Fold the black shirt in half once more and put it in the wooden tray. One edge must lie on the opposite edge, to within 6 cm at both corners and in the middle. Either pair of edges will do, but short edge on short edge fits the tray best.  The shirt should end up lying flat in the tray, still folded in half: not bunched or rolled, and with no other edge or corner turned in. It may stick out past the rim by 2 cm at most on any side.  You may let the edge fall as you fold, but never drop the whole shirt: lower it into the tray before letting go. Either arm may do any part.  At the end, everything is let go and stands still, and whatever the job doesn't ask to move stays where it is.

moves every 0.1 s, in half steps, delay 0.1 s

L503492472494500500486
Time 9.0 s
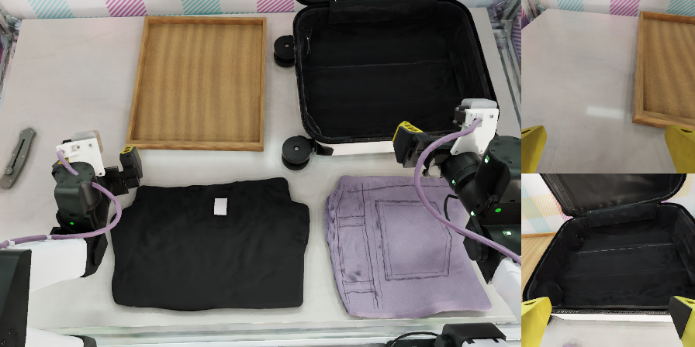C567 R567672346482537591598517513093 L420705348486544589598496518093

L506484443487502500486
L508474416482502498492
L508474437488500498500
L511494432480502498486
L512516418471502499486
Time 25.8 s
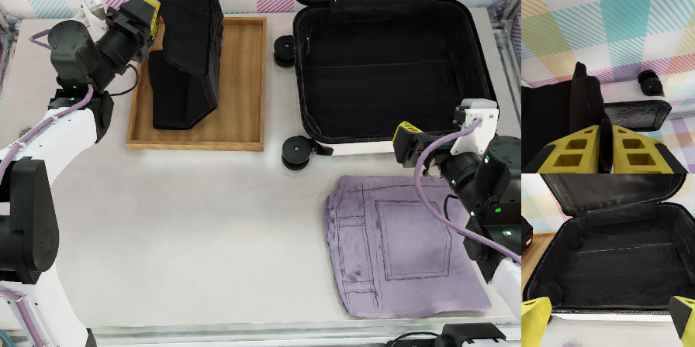C567 R567672346482537591598517513093 L453661398552502586516402492009

L552606502490492530491
L552618500486492536491
L549628499483492539491
L540624498482492536491
L503624499476492543491
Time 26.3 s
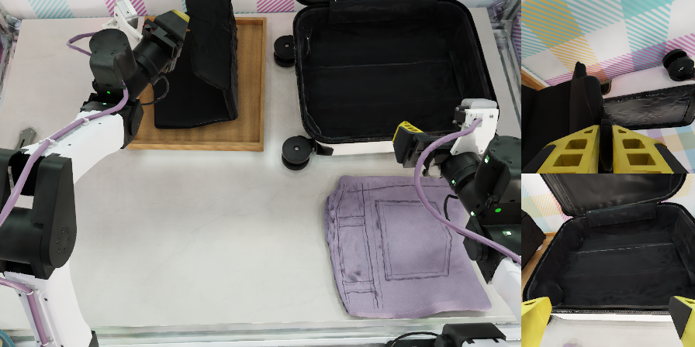C567 R567672346482537591598517513093 L464671399549510587532406493009

L465618499474492548491
L433610499473492550491
L418604499471494550491
L421590497474496542491
L425590497474496540491
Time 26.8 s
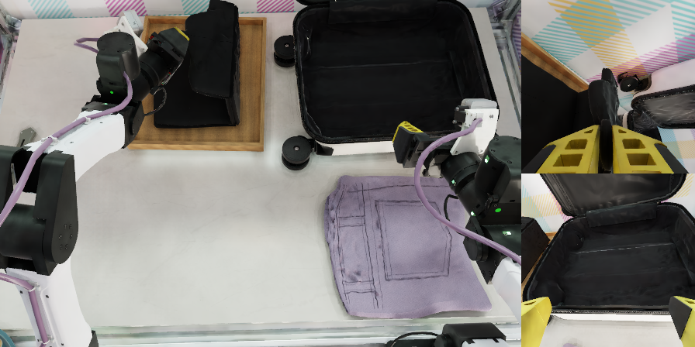C567 R567672346482537591598517513093 L460683399542527587552414501009

L433594493474498540491
L440600491475498538491
L444604490474498536491
L453606489475498532491
L470594488476500524491
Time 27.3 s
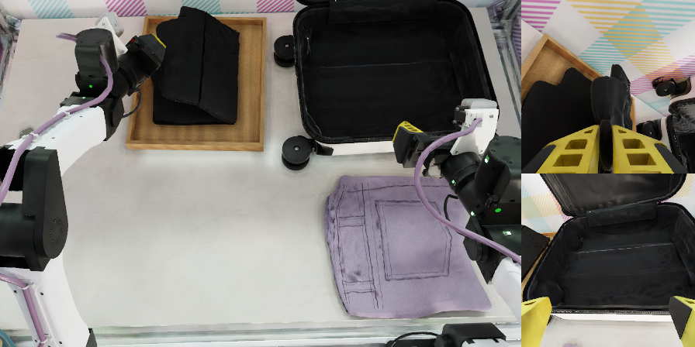C567 R567672346482537591598517513093 L444690400531541586569428509009

L479588487477502520491
L481580487480502517491
L481578487481502515491
L480580485479500514491
L480578485479500514491
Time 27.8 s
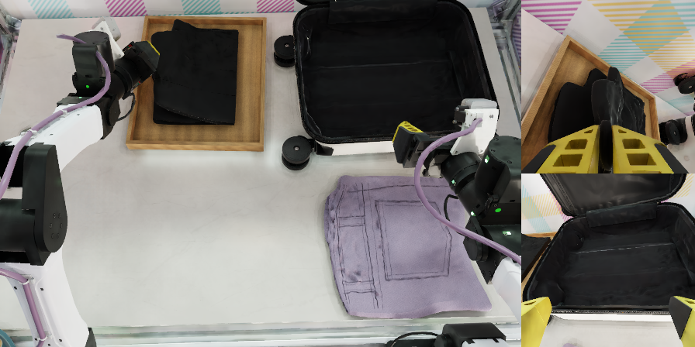C567 R567672346482537591598517513093 L440696400527546584575435511009

L482574486479500512491
L482572486481500513491
L481574487481500513491
L483570486482498511491
L485564487480498508491
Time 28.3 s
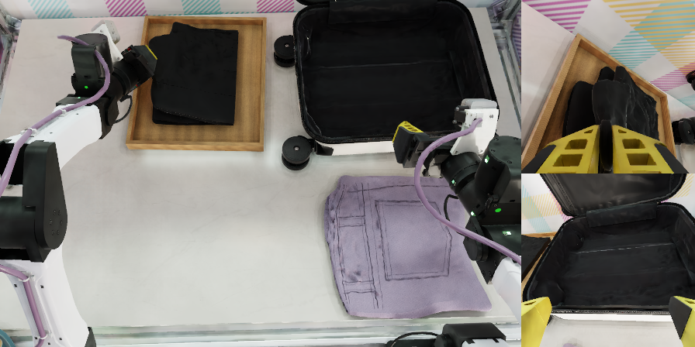C567 R567672346482537591598517513093 L438699400525549583578439513009

L488558486483498507491
L490556486484498505491
L490556486484498505491
L490556486484498505491
L492552487484498503491
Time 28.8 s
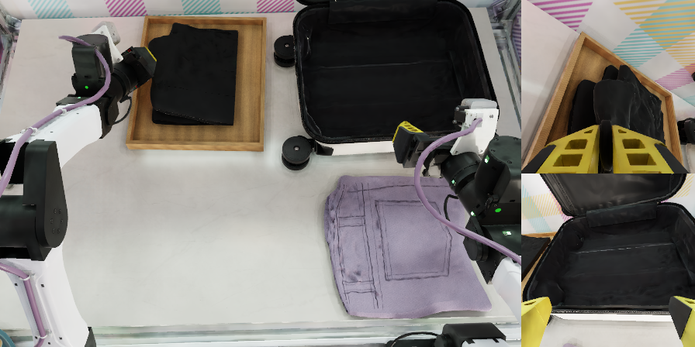C567 R567672346482537591598517513093 L437701400524551582579441514009

L495540488489500503491
L501522492494502500491
L504508495
L505504497
L505502497
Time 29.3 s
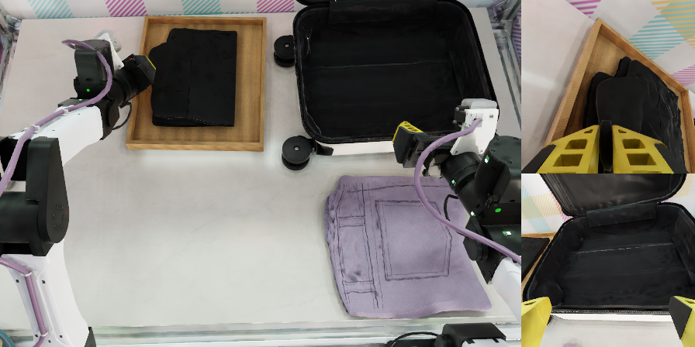C567 R567672346482537591598517513093 L436706399522556580580443518009

L503502497
L503502497
L503502497
L503502497
L503502497
L503502497
L503502497
L503502497
L503502497
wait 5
L500498500500500500533
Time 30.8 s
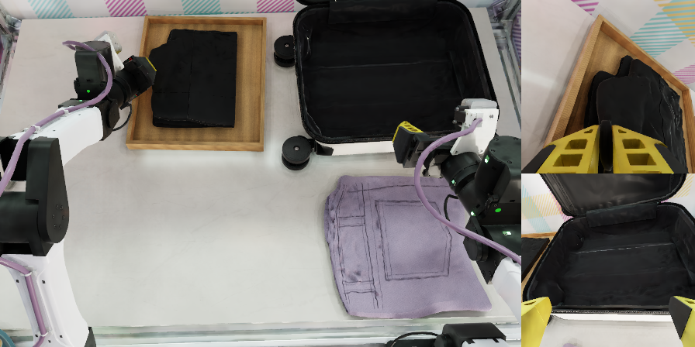C567 R567672346482537591598517513093 L436707398522556579580443518009

L500498500500500500533
L499498502500500500524
hold
hold
L497498501
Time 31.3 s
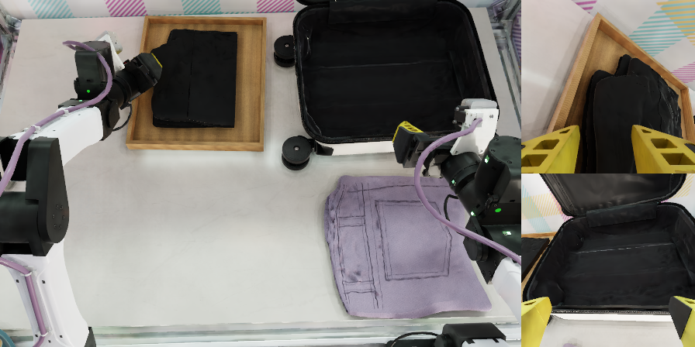C567 R567672346482537591598517513093 L436707398523556579580442517040

L488460477498504508500
L480424451495508515500
L480392420495514522500
L482360406498516525500
L493364393500520525500
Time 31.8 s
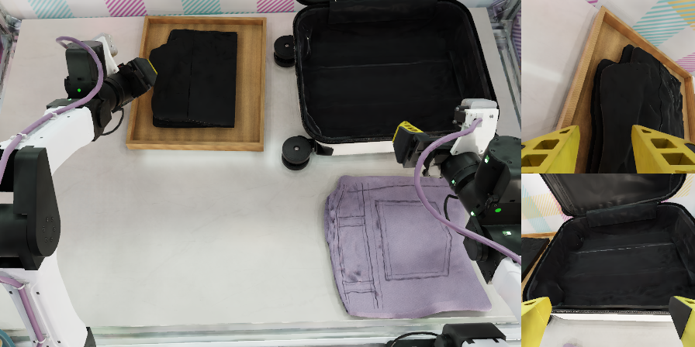C567 R567672346482537591598517513093 L435704392523562575583447518040

L503394379496520526500
L508426366487520527500
L511440363485520527500
L506458403489514522500
L505478441491508514500
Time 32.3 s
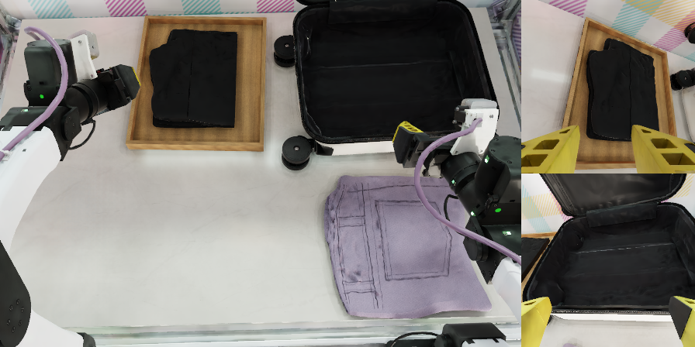C567 R567672346482537591598517513093 L434679370522565573592461507040

L505498470493504508500
L504506482494502506500
L502500488
L503496490
L502494492
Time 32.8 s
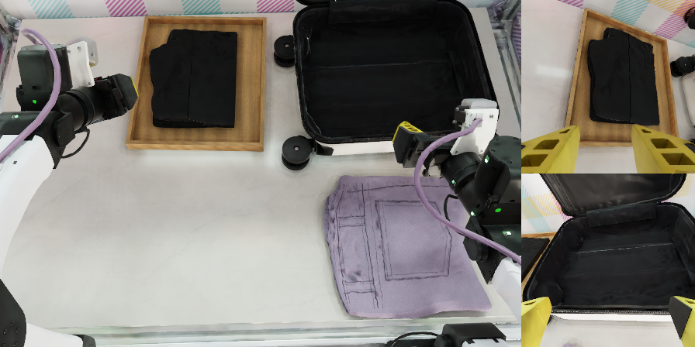C567 R567672346482537591598517513093 L434678365522568570593464506040

L502492494
L499490496
L499490497
L500490500
L500494500
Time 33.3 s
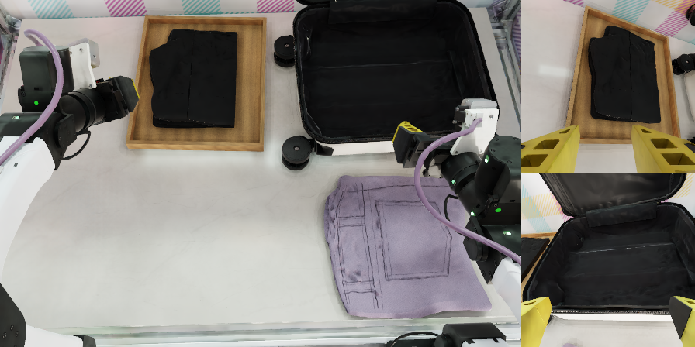C567 R567672346482537591598517513093 L434678364521569569594465506040

hold
hold
hold
hold
hold
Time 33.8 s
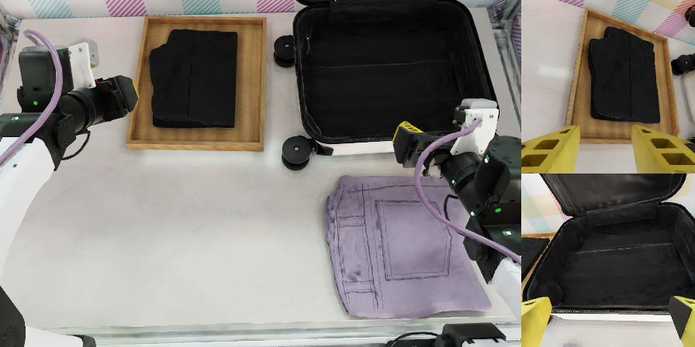C567 R567672346482537591598517513093 L434678364521569570594466506040

hold
hold
hold
hold
hold
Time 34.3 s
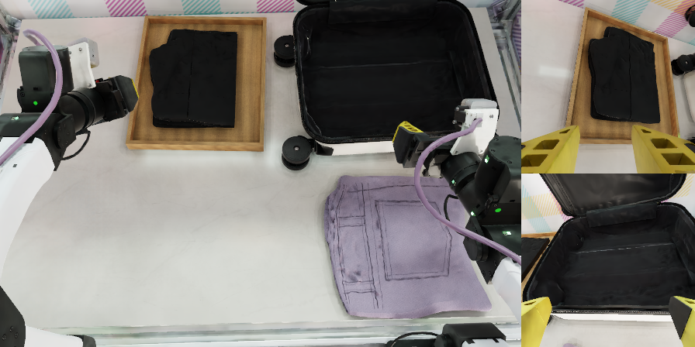C567 R567672346482537591598517513093 L434678364521569570594466506040

hold
hold
hold
hold
hold
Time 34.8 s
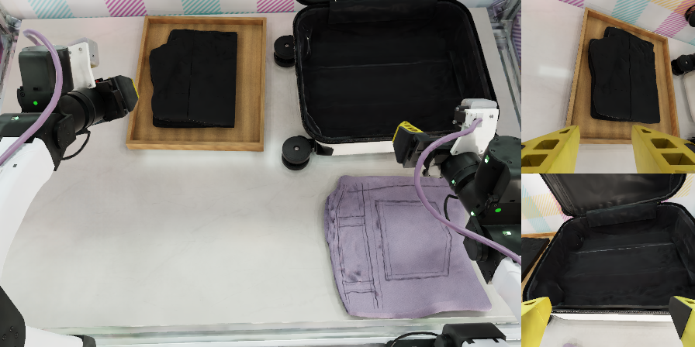C567 R567672346482537591598517513093 L434678364521569570594466506040

done
